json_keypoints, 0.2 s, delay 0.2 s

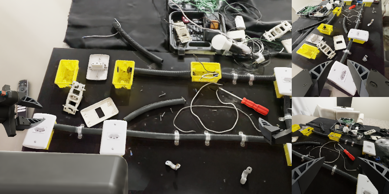R 354 -422 174, 75 28 -60, 36 -93 1, 89. L 355 252 133, 31 -57 -76, -92 -37 -9, 49. Camera 29 -79 819, 50 3 -86, 5 -100 0
{"right": {"points": [263.6, -455.5, 245.7, 334.3, -370.9, 173.4, 373.5, -472.8, 174.9]}, "left": {"points": [318.2, 320.8, 224.4, 322.9, 239.3, 129.8, 387.1, 265.0, 136.4]}}

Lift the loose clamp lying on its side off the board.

{"left": {"points": [306.3, 304.4, 217.4, 290.7, 234.6, 117.1, 346.1, 238.8, 121.0]}}
